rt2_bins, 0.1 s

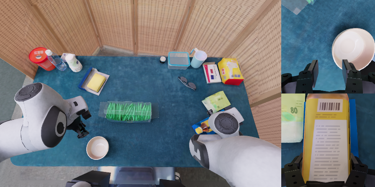R 432 -404 79, 21 -36 -91, -86 -51 0, 54. L 310 251 177, -16 -13 -98, -74 -64 21, 34. Camera 252 -10 841, 37 3 -93, 11 -99 1

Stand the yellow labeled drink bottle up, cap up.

0 128 128 136 127 128 128 211 128 128 128 128 128 128 154
